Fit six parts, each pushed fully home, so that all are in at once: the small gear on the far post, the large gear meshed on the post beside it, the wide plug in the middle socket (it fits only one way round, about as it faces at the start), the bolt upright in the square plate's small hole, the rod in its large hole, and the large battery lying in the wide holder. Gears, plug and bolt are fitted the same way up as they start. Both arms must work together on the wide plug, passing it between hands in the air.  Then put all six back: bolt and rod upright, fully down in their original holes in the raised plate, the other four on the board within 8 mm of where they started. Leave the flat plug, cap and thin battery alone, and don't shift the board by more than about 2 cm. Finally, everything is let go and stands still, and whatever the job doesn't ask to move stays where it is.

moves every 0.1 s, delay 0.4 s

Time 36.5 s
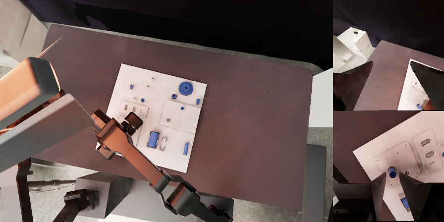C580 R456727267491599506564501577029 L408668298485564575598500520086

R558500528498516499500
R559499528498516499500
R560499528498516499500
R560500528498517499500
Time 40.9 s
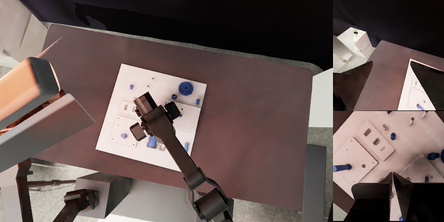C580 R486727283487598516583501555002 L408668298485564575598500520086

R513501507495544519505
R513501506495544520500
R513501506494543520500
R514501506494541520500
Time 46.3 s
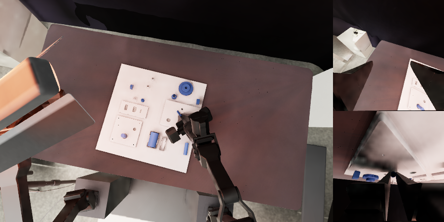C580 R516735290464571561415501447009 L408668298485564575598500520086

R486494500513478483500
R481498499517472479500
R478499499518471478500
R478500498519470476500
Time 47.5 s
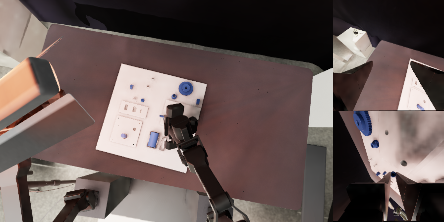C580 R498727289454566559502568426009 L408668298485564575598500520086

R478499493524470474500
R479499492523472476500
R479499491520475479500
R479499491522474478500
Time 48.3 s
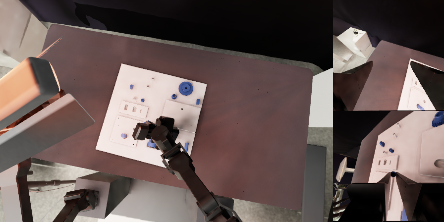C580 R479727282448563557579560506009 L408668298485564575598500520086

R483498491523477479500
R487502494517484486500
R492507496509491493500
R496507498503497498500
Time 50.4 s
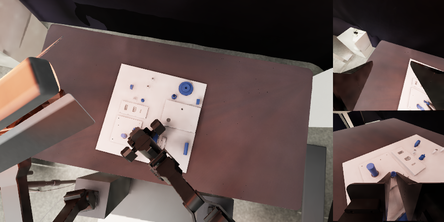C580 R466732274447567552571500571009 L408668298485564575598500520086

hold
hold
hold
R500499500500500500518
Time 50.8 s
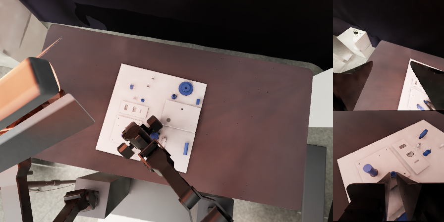C580 R465734274456579543571500571009 L408668298485564575598500520086

R500500501500500500518
R500494500500500500512
R500487500
R506485506500502500500
R513488512500504500500
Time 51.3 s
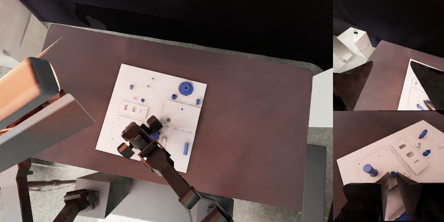C580 R465734274457579544571500571023 L408668298485564575598500520086

R531493526498510499500
R543496538497514499500
R552498545497516498500
R554499546496517497500
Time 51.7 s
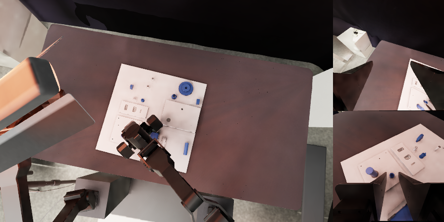C580 R466730276457579544572500569026 L408668298485564575598500520086

R553497546496516498500
R553498545496516498500
R542499536498512499500
R531499527499509499500
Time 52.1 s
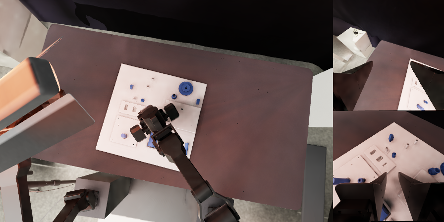C580 R483728291468581548584501554026 L408668298485564575598500520086

R517499515499505500500
R509499508
R503500503
hold
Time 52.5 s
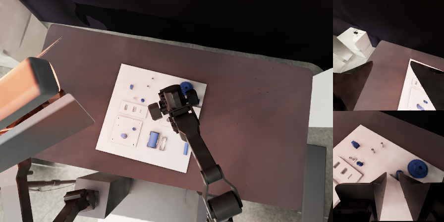C580 R502728308479584550593501537026 L408668298485564575598500520086

hold
hold
hold
R500507500
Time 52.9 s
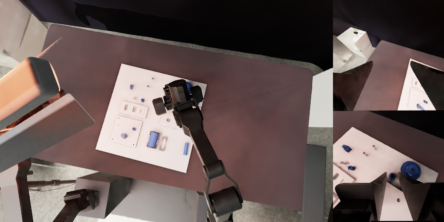C580 R505728311481585550594501534026 L408668298485564575598500520086

R501513500
R501518499
R500517500
R500511500
R501506500
R500502500500500499481
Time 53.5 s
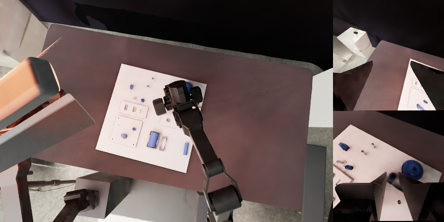C580 R505731311481585550594501534026 L408668298485564575598500520086

R500502499500500499481
R501500500500501500493
hold
hold
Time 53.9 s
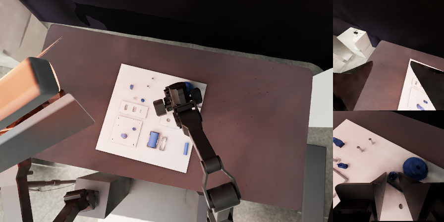C580 R506735311481585550594501534021 L408668298485564575598500520086

hold
R500500500500500500504
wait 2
R499491500
R498481501
R485478513500498500500
R472481524501496500500
R458489535501494500500
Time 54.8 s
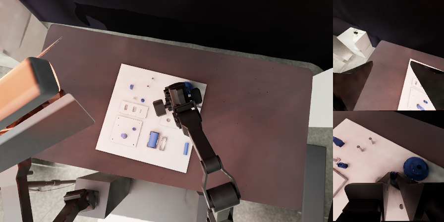C580 R505735311482585550594501534012 L408668298485564575598500520086

R450495542501493501500
R459499535500495501500
R471500524500497501500
R487502512
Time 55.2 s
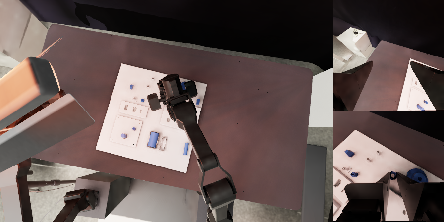C580 R498728317480585549593500537012 L408668298485564575598500520086

R495504505
R499503501
R500500501
hold
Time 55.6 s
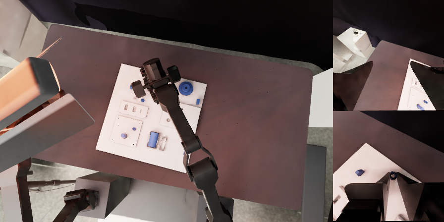C580 R483729329477585548590501543012 L408668298485564575598500520086

hold
hold
hold
hold
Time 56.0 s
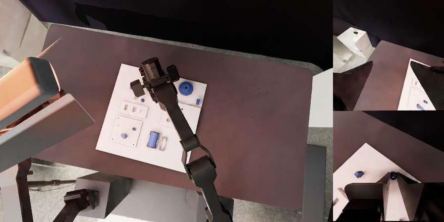C580 R483730329477585548590501543012 L408668298485564575598500520086

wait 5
R499501500
R500503500
R500507500
R500512500
R500513500
R500514500
R500510500
R500506500
R500502500
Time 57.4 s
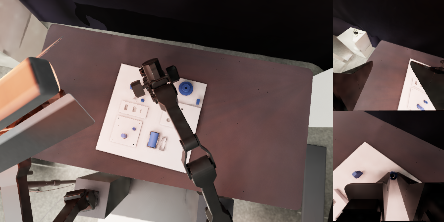C580 R483732329477584548590501543012 L408668298485564575598500520086

hold
hold
hold
hold
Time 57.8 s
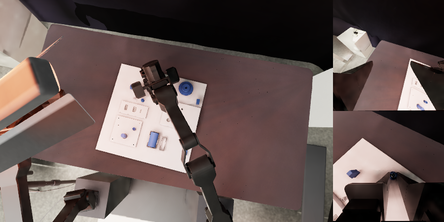C580 R483735329477585548590501543012 L408668298485564575598500520086

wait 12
R500500500500500499518
R500499500500500499518
R500495500500500500512
R500491500
R508487498500501500500
R516486496500502499500
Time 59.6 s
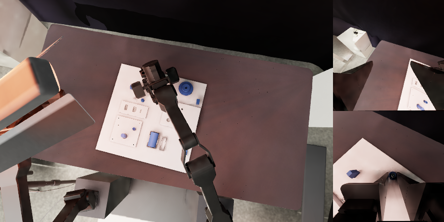C580 R482735329477585548590501543033 L408668298485564575598500520086

R537491490498506499510
R553496485497509499510
R562498483496510498513
R563497482496511498506
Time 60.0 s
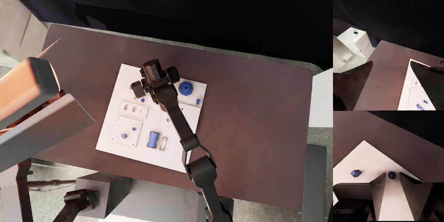C580 R484732329477585548591501542030 L408668298485564575598500520086

R549496485497509499500
R535498489498506499500
R519499495499503500500
R510500497
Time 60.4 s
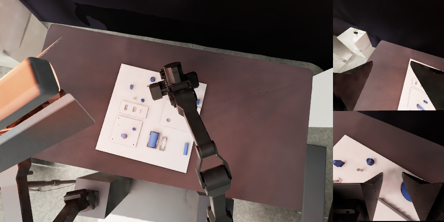C580 R505729324484587547595501531046 L408668298485564575598500520086

R504500499
hold
hold
hold
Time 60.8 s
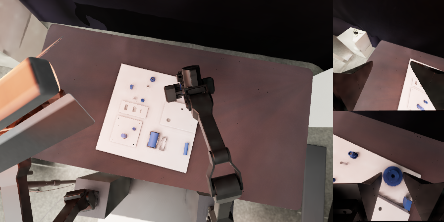C580 R518728320489588546597501523048 L408668298485564575598500520086

hold
R500506500
R500513500
R500517499
R500517500
R499512500
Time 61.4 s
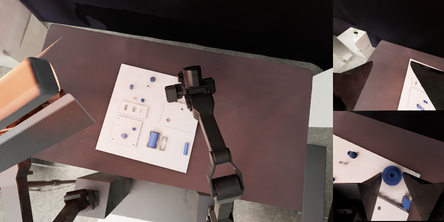C580 R518728320488588546597501523048 L408668298485564575598500520086

R499507499
R500502500500501499476
R500502500500501499476
R500501500500500500489
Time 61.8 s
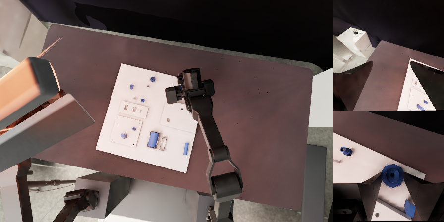C580 R518734320488588546597501523048 L408668298485564575598500520086

R500501500499500500494
R501501500499500500494
R500500500500500500494
R500501499500500500504
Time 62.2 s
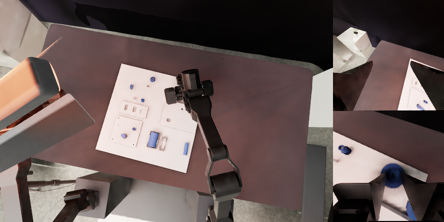C580 R518735320489588546597500523030 L408668298485564575598500520086

hold
hold
hold
R500491500
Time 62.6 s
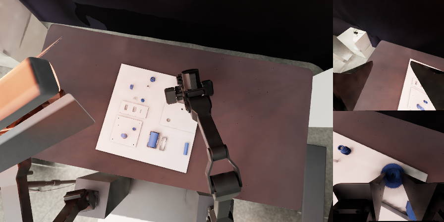C580 R518735320489588546597500523030 L408668298485564575598500520086

R499482500
R484479501500497500500
R469479502501493500500
R447487502501489500500
R435495503501487500500
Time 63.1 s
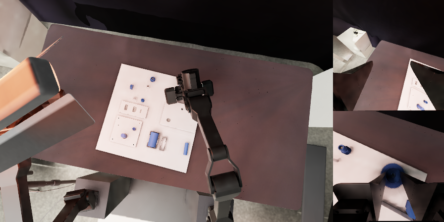C580 R518734320489589545597500523030 L408668298485564575598500520086

R431498503500487500500
R433498503500488501500
R452500502500491501500
R468502502501494500500
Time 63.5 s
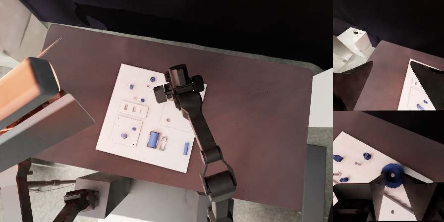C580 R503727320484588545594500533030 L408668298485564575598500520086

R486504502
R494503501
hold
hold
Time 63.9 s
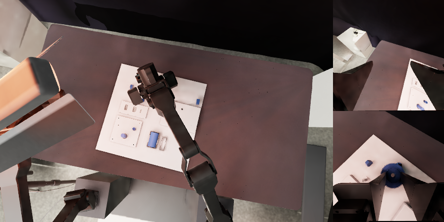C580 R480728320477588541588501547030 L408668298485564575598500520086

hold
hold
hold
R501501500500499500500
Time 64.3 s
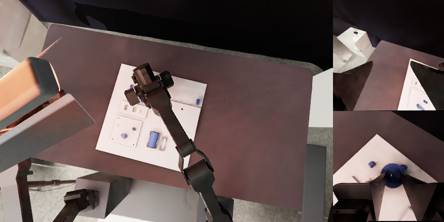C580 R477729320477588541587500548030 L408668298485564575598500520086

R502503500500497500500
R502509500
R500512500
R499512500
R500515499
R500514499
R500514498
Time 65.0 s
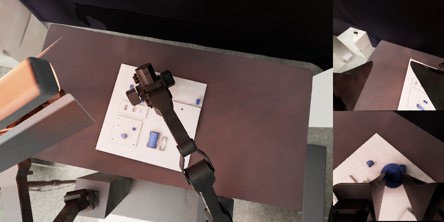C580 R478730321476588541586500551030 L408668298485564575598500520086

R500512498
R501511497498500499490
R501510497498500499504
R500510497
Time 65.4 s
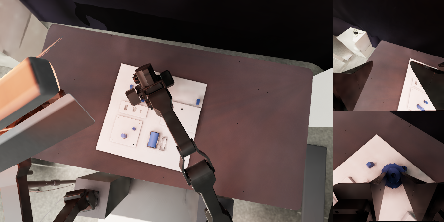C580 R478731322475587543586499551030 L408668298485564575598500520086

R501511497
R501510497
R501511497
R501511497
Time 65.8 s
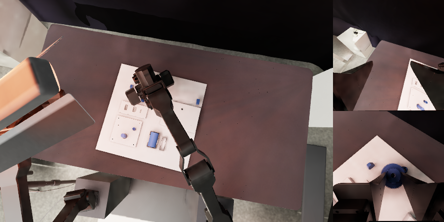C580 R477731322475586544586499551030 L408668298485564575598500520086

R501511497
R501510497
R501511497
R501510497
R501511497
R501510497
R501511497
R501510497
R501506497
R501500497
R501496497
R501493497
R500494498
R499495499
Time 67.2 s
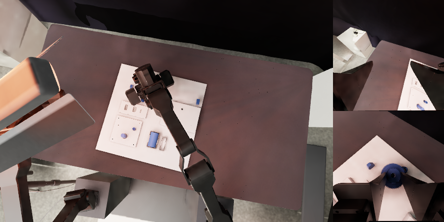C580 R477731322475587543586499551030 L408668298485564575598500520086

hold
hold
hold
hold
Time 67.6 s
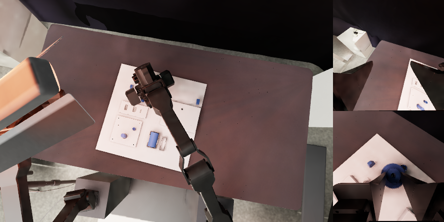C580 R478730321477588541586499551030 L408668298485564575598500520086

R499501500500498501500
R499503500500496501500
R500503499500497500500
hold
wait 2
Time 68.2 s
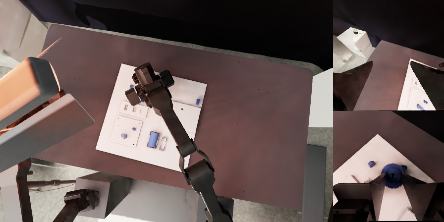C580 R477730321475588541586500552030 L408668298485564575598500520086

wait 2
R500502500
R500504500
R500508500
R500511500
R500512500
R500511501
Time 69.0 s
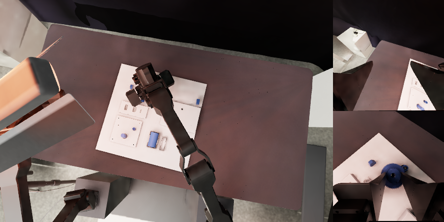C580 R477730320474588540584500554030 L408668298485564575598500520086

R500507501
R500505500
R500502499
R501502500
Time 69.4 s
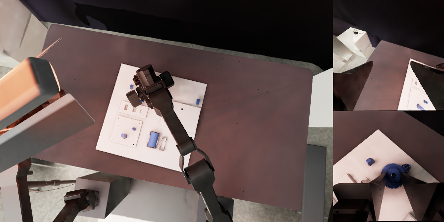C580 R477734320474588540584500554030 L408668298485564575598500520086

R500502499
R500501500
R500502500
hold
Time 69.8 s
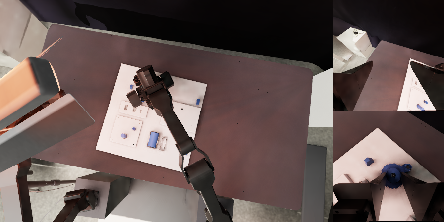C580 R477735321474588540585500553030 L408668298485564575598500520086

hold
R500501500500500500518
R500501500500500500518
R500496499499500500511
R500490500
R506485497501501501500
R512483495503503501500
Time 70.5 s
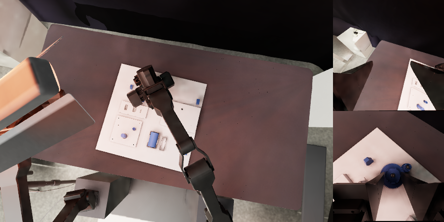C580 R478736321475588540585500553043 L408668298485564575598500520086

R530489487509509503493
R545495481514514505493
R557498477520520507493
R560498475524523507500
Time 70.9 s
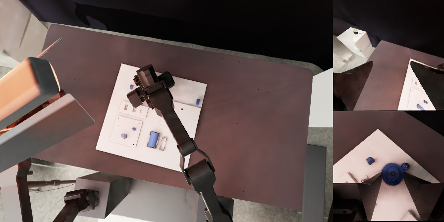C580 R479731319474588541585501553048 L408668298485564575598500520086

R562498473527525506491
R562497473526526506500
R559497474522524504494
R555497476519521503500
